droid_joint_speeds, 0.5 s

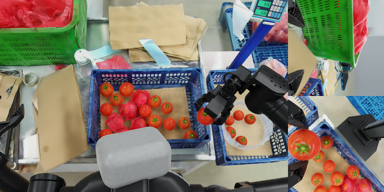R joints -104 -83 101 -122 -16 -10 89, 314 -280 446, -17 20 -97, 67 74 4, 70. L joints 0 10 60 -137 -10 57 -88, 377 455 509, 90 -34 -26, -35 -94 1, 92. Camera 12 -26 1397, 38 -1 -92, -2 -100 1

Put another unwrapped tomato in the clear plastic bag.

[0.03, -0.20, 0.04, 0.12, 0.19, 0.08, 0.02, 0.27, 0.00, 0.00, 0.00, 0.00, 0.00, 0.00, 0.00, 0.00]
